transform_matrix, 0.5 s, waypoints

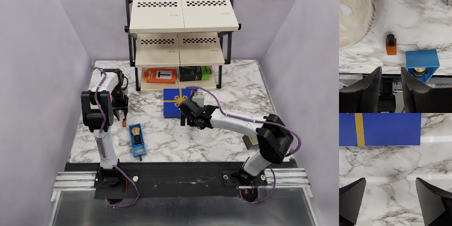R 273 -70 79, 62 0 -79, -1 -100 0, 79. L 308 300 60, -24 -2 -97, 10 -99 0, 30. Camera -179 54 929, 51 -1 -86, -1 -100 0
right matrix: 0.788 -0.006 0.616 0.273 -0.008 -1.000 0.000 -0.070 0.616 -0.005 -0.788 0.079; gripper: 0.079
left matrix: 0.965 0.101 -0.240 0.308 0.099 -0.995 -0.020 0.300 -0.241 -0.004 -0.970 0.060; gripper: 0.030

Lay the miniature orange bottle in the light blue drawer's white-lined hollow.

right matrix: 0.789 -0.005 0.615 0.273 -0.007 -1.000 0.000 -0.070 0.615 -0.004 -0.789 0.079; gripper: 0.080
left matrix: 0.972 0.118 -0.206 0.316 0.115 -0.993 -0.025 0.299 -0.207 0.001 -0.978 0.046; gripper: 0.048
